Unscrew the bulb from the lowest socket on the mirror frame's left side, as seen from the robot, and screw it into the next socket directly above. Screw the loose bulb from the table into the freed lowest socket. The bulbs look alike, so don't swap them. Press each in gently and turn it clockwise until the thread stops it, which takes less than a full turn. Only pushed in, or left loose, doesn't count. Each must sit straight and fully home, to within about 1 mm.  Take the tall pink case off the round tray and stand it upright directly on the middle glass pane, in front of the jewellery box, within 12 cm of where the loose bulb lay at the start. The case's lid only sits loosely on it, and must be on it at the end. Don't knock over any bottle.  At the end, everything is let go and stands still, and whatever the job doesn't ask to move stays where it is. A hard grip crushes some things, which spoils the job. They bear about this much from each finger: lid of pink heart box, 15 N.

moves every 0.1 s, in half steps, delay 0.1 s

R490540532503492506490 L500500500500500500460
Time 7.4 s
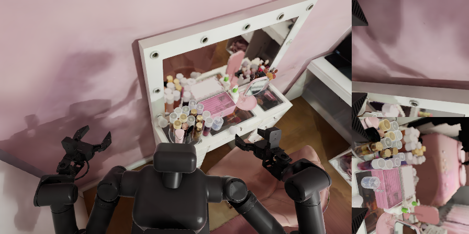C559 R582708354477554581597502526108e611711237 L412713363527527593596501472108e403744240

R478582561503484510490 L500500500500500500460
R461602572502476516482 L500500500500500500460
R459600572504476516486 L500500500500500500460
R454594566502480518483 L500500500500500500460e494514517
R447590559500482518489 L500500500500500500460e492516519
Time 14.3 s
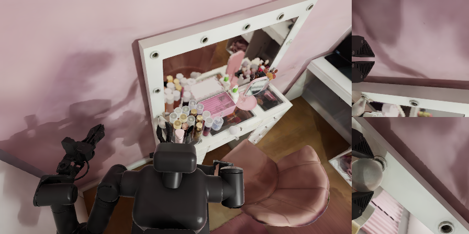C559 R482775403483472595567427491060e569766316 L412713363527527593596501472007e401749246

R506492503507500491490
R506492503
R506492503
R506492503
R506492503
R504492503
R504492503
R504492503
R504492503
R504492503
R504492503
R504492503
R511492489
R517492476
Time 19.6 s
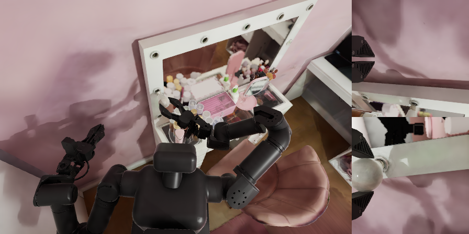C559 R485711400427494568433487427060e602673339 L412713363527527593596501472007e401749246

R485496522
R484494520
R492498515494500515500
R497498506486500528500
R501500504481500539500e507578521
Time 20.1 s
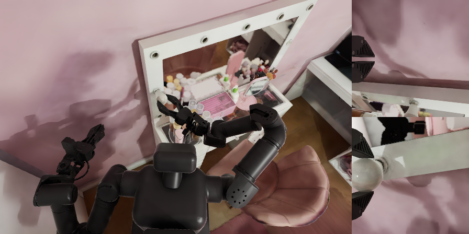C559 R482710404427490567436478427060e600678343 L412713363527527593596501472007e401749246

R501498506478500545500e503590522
R501498506474500552500
R501500504473500556500
R501502504471500556500
R499504504471500556500
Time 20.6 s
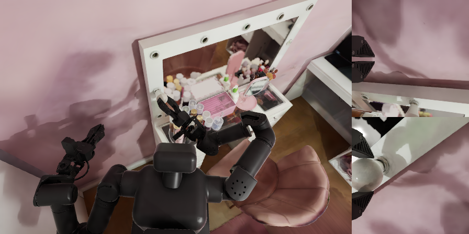C559 R483710405435473571456437436060e598698348 L412713363527527593596501472007e401749246

R498502500484502532500e486576502
R498504500495502511500e499538496
hold
hold
hold
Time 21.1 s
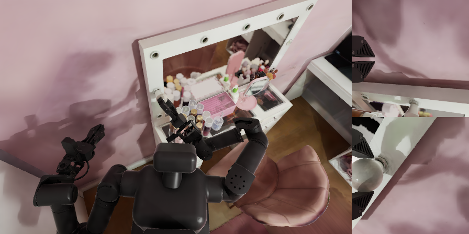C559 R482710405440469574466427441060e594711349 L412713363527527593596501472007e401749246

hold
R500500502489500524500
R498500500478500545500
R498502498473500554500
R498500498471500556500e465624466
R500500498471500558500e464630454
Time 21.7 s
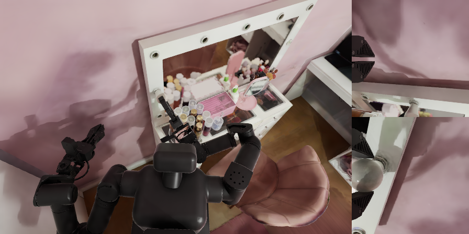C559 R482710405452463580494411456060e588726347 L412713363527527593596501472007e401749246

R502502500471500558500
R502500502471500558500
R502500502471500556500
R502502502471500556500e432596430
R502502502471500558500e425588423
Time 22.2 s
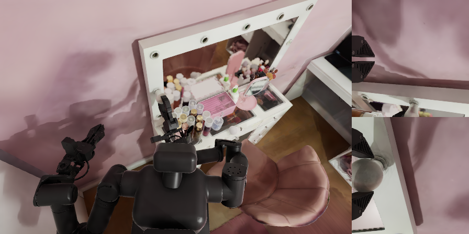C559 R482710405470465589541411478060e574752334 L412713363527527593596501472007e401749246

R504504501471500558500
R504504501471500556500
R504502501482502535514
R502502500492500515508
R502498502514502472506
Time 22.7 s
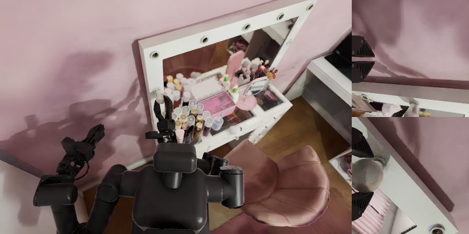C559 R482711406481473595570429493068e563762325 L412713363527527593596501472007e401749246

R502490502532504439500
R498492502541504424495
R496488499543502424495
R498490498526500454490
R498494500510500485490
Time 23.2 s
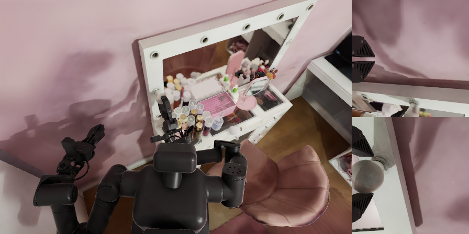C559 R483710406466462586524408469064e575751335 L412713363527527593596501472007e401749246

R498498498492498519490e476542469
R500500500479500543490e446576442
R502502502473500554495
R502502502472500552495
R504502501474500552495
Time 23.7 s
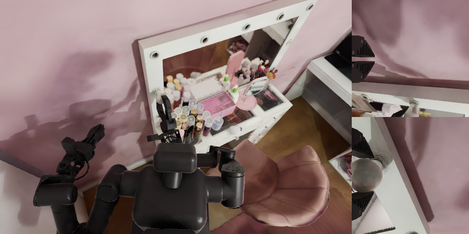C559 R483710406477466591553417482061e567759328 L412713363527527593596501472007e401749246

R504500499474500552505
R506502501484500532514
R504500499494500513514
R504500501499502504512
R502494500500502502505
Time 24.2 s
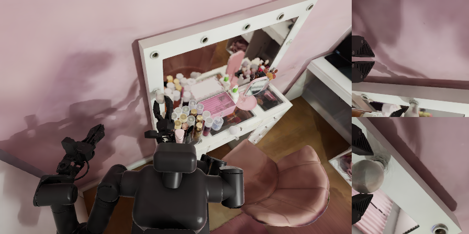C559 R483711406484473595571430492074e557766319 L412713363527527593596501472007e401749246

R504496499
R502494500
R500496500
hold
hold
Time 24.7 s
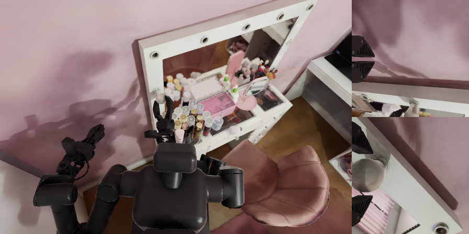C559 R483710406485473595571430491075e560767315 L412713363527527593596501472007e401749246

hold
R529524488501498504500
R559552476499498506500
R602564481491490525500
R623548482488482546500
R652538488487482556500
R656538490486480560500e626460365
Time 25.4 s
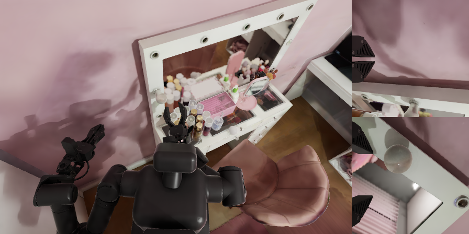C559 R504720400479472594590456507075e579768294 L412713363527527593596501472007e401749246

R658546489485490556500
R649550485486496550500
R637568480481504543495
R630578477479510537495
R617590473478520531500
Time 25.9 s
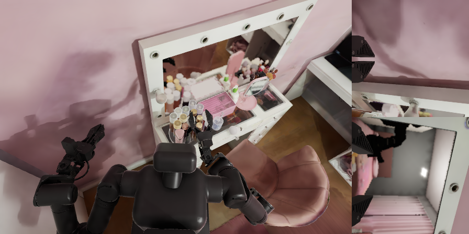C559 R540731396487476596599503514072e597758267 L412713363527527593596501472007e401749246

R613602469475530525500
R604608464471534522500
R602608462468538518500
R597606469468540518500e451504450
R592604476468540518500e443514465
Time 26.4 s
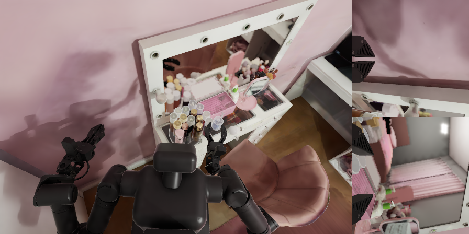C559 R567757388521501598595522480070e592755253 L412713363527527593596501472007e401749246

R587600489468542520500
R581594500470544520500
R571582517470544520500
R564578528468544520500
R561572538470544520500
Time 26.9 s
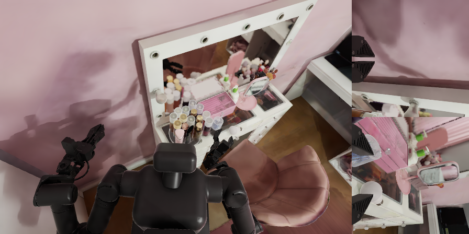C559 R586783388553536577574524438070e578764257 L412713363527527593596501472007e401749246

R562572540470544520500e463546622
R538538527485526512500e490522580
R513500519500508502500
hold
hold
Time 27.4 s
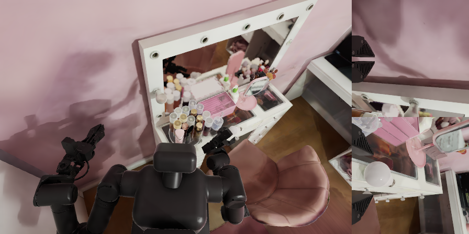C559 R594793393563549560558522422070e572771273 L412713363527527593596501472007e401749246

hold
hold
R514514516
R528528533
R541532537e533496534
R543528539e541494535
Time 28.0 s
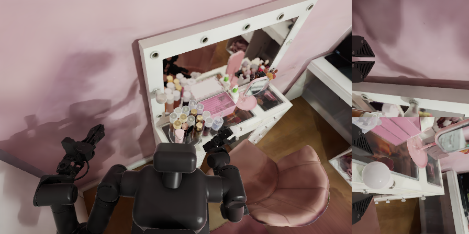C559 R598797398562550560558522421070e573771276 L412713363527527593596501472007e401749246

R537522534
R526518529
R516510514500498500492
R509500505500500500492e513496504
R504498501500500500484
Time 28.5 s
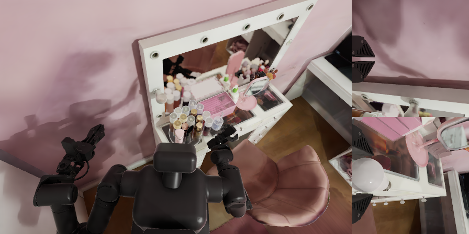C559 R604801403563550560558522422065e577770281 L412713363527527593596501472007e401749246

R500500502500500500484
R500500500500500500484
R500500500500500500492
R500500500500500500492
R500500500500500500492
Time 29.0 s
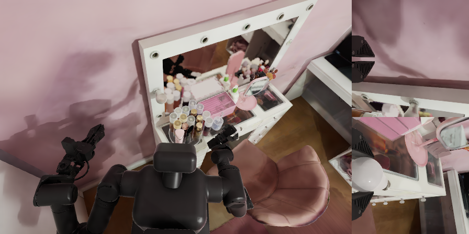C559 R604801403563550560558522422061e579770281 L412713363527527593596501472007e401749246

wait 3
R501472492500498498490
R504446483
R491424477501490480490
R474420471501482464490
R447424467499472450490
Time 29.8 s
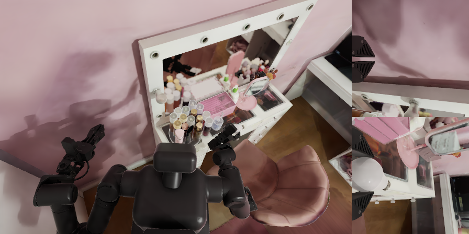C559 R602787399565541565566513426061e585767277 L412713363527527593596501472007e401749246

R435422464500468439490
R427424463500466436490e549466459
R427426463500466437490e550462465
R425428463500466437490
R423428468500466436490
